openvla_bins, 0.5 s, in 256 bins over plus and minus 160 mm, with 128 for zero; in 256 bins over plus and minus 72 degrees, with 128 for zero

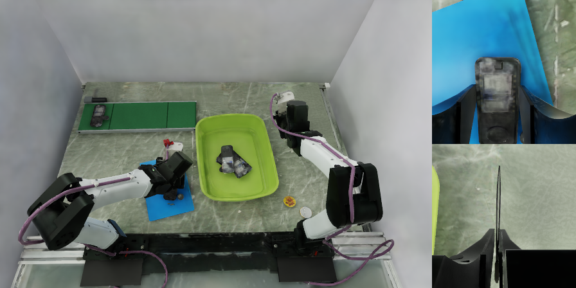R 261 -70 1019, 1 -38 92, 94 -30 -14, 5. L -159 124 984, -3 -14 99, 100 8 4, 46. Camera 942, 2 -53 -85

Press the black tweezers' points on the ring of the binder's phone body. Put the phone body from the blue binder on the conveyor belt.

149 161 207 135 123 162 0 128 128 128 128 128 128 88
